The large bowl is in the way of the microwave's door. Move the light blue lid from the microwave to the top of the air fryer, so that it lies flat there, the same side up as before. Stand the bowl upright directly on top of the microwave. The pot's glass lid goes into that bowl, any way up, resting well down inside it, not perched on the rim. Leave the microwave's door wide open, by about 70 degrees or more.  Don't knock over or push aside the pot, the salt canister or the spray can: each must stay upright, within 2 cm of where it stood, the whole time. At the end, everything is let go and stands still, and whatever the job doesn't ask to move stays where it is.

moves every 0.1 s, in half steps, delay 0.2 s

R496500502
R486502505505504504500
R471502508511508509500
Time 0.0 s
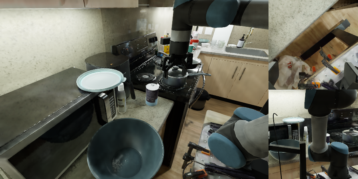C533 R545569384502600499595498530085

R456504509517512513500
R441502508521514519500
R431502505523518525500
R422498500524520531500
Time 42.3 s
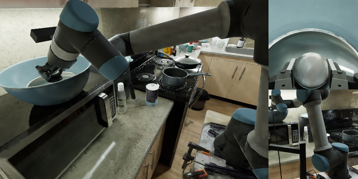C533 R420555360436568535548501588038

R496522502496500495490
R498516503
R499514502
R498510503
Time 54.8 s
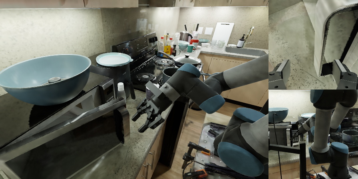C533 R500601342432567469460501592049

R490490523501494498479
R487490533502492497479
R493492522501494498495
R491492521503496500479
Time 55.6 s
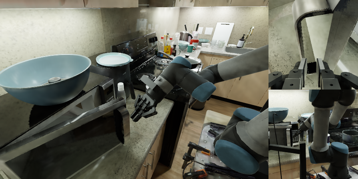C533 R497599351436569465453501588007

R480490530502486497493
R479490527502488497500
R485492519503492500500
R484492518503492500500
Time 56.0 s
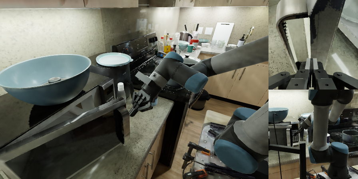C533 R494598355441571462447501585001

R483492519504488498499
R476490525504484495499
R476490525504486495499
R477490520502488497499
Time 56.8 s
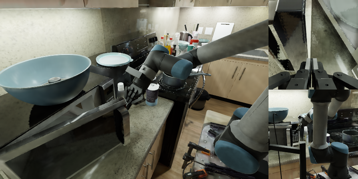C533 R487596362450574456435501576001

R476492515502486497499
R475492503501488498499
R471492495501492498499
R467492490501492498499
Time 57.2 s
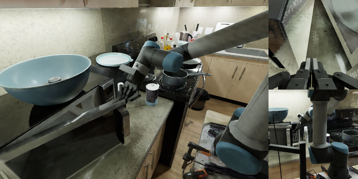C533 R482595364456576453428501569001

R467492490501494498499
R475494491
R475492486502496501499
R475494483
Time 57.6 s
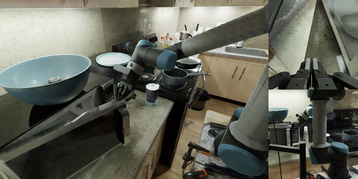C533 R478594363458577451426502567001

R473494479502496501499
R473494479500496500499
R476494482
R485494476
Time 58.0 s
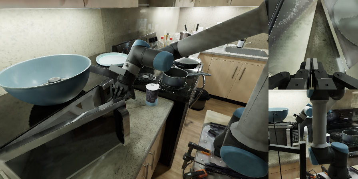C533 R474593359459577451424501565001

R495496471
R501496466
R501496466500498500499
R504494465
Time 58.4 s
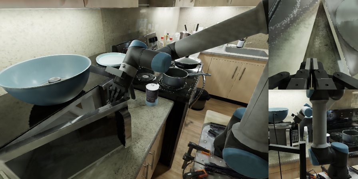C533 R472593355459577450424501565001

R504494465
R504494465
R502494474
R502494474502498501499
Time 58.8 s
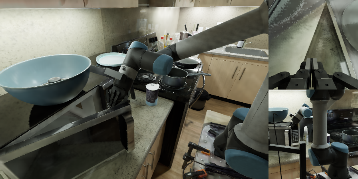C533 R473593349460577450423502564002

R504496472
R504496465
R505496464
R505494464500498500499
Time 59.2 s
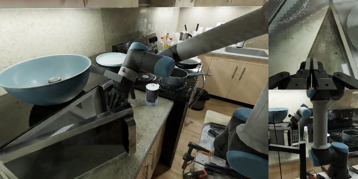C533 R473593344460577450423501563002

R505494464
R504494465
R502494474
R504496475
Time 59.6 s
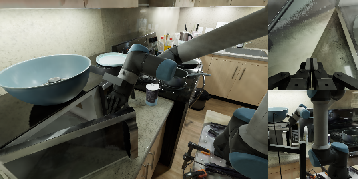C533 R474593338461577449422502562002

R504496472502498501499
R504496465
R504494465
R504494465
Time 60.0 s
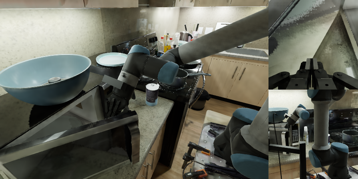C533 R474593333461577449421501562002

R505494464499498502499
R505496464
R505496474
R504494475
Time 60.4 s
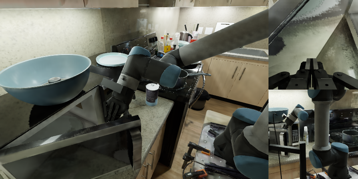C533 R475593327461576448421501561002

R504494472
R504494465502498501499
R505496464
R504494465
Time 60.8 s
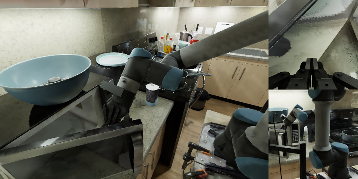C533 R475593323462576448421501561002

R504496465
R504494465
R505496474
R505494474500498500499
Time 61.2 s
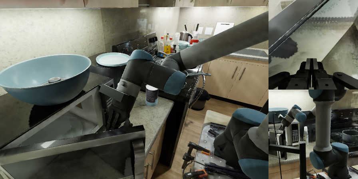C533 R476593317462577448420501560002

R504496472
R504494465
R503496467
R504496465500498500499
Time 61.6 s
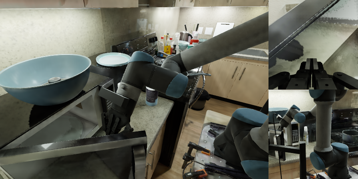C533 R477593312462577448420501560002

R504498465
R504498465
R504498475
R504498475
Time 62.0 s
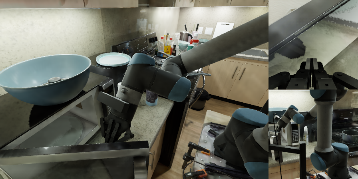C533 R477593306463577448419501559002

R504498472
R504498465500498500499
R504500465
R504500465
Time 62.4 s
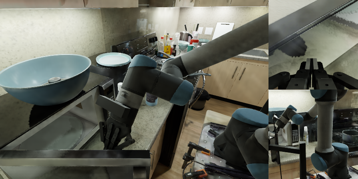C533 R478593301463577448419501559002

R504500465
R504500465500498500499
R504500475
R502500474
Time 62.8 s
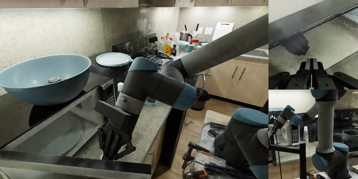C533 R479593295464577447418501558002

R501498473
R502498464
R503498467500498500499
R503498467
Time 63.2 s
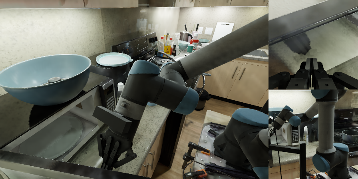C533 R479593290464577447418501557002

R501498466
R501496466
R499496474
R499496482
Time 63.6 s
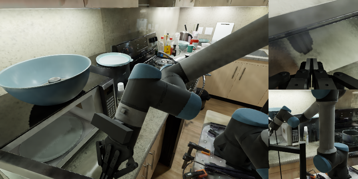C533 R480593284465577447418501557002

R499496484
R504494498
R512492514
R515490527
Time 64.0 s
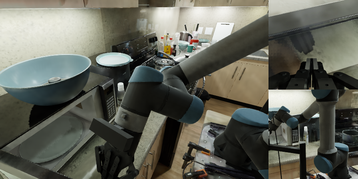C533 R481593282465577447418501557002

R516488525
R513482520500498500520
R512474514500498500520
R509468512500498503540
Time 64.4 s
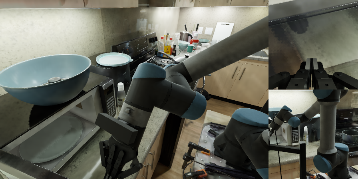C533 R483592286465577447417502556002

R507466513500500503528
R506466515500500503540
R509466515500500500532
R507464513499500502540
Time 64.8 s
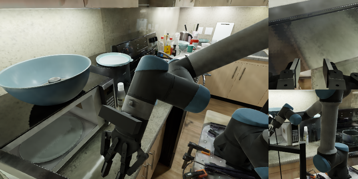C533 R485588288465577446417501556043

R507464513499500502529
R504474508500500503521
R501482506500500503508
R499490502
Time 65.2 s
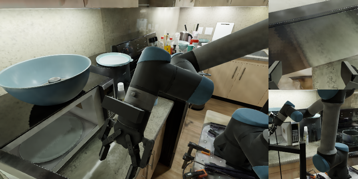C533 R487583290466577446417502556085

R497490500
R498492499
R500492500
R500494500
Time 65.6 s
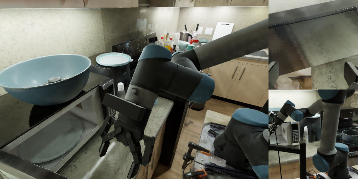C533 R486583291465577446417501556085

hold
hold
hold
hold
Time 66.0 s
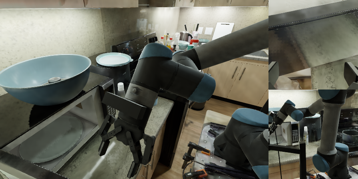C533 R486582291465576446417501556085

hold
hold
hold
hold
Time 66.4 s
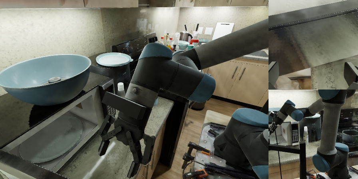C533 R486582291465576446417501556085

hold
hold
hold
hold
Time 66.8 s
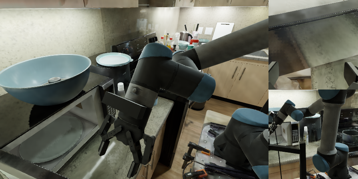C533 R486582291465576446417501556085

hold
hold
hold
hold
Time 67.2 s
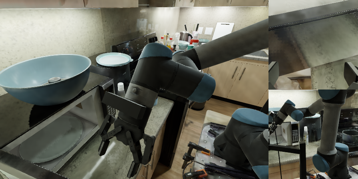C533 R486582291465576446417501556085

done
